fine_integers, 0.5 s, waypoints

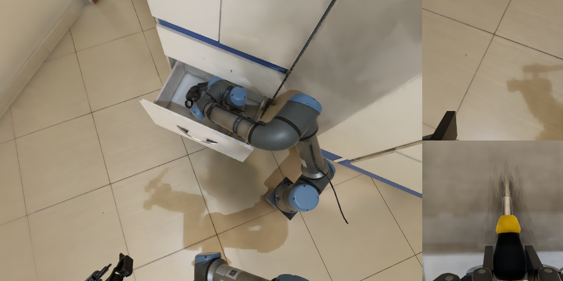R 486 -385 98, -9 10 -99, 95 29 -6, 27. L 374 357 502, 51 2 -86, -1 -100 -3, 88. Camera 293 -14 1269, 18 -19 -97, -71 -70 0
48584,-38512,9840,-17919,-24153,-366,2738,37429,35662,50193,-30071,292,-8324,8759

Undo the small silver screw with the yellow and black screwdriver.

47549,-40859,9811,-17836,-24961,501,0,37428,35661,50195,-30071,291,-8324,8760
